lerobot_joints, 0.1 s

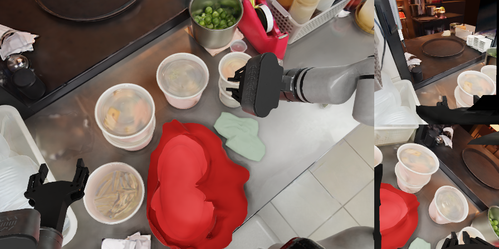R joints 39 85 -76 -131 -126 -117 179, 392 -222 200, 61 11 -78, 63 -66 41, 16. L joints -36 -96 59 130 124 106 -188, 427 168 271, 74 -39 -54, -49 -87 -3, 58. Camera 206 53 792, 27 -21 -94, -61 -79 0
{"right_j1.pos": 39.3, "right_j2.pos": 85.1, "right_j3.pos": -76.2, "right_j4.pos": -130.9, "right_j5.pos": -126.3, "right_j6.pos": -116.8, "right_j7.pos": 179.3, "right_grip.pos": 25, "left_j1.pos": -36.2, "left_j2.pos": -95.5, "left_j3.pos": 58.6, "left_j4.pos": 130.4, "left_j5.pos": 124.3, "left_j6.pos": 106.2, "left_j7.pos": -188.3, "left_grip.pos": 94}

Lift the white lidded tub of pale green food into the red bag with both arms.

{"right_j1.pos": 51.0, "right_j2.pos": 82.2, "right_j3.pos": -94.2, "right_j4.pos": -130.6, "right_j5.pos": -130.6, "right_j6.pos": -120.4, "right_j7.pos": 191.5, "right_grip.pos": 13, "left_j1.pos": -44.3, "left_j2.pos": -94.7, "left_j3.pos": 63.9, "left_j4.pos": 127.8, "left_j5.pos": 126.8, "left_j6.pos": 109.2, "left_j7.pos": -192.8, "left_grip.pos": 92}
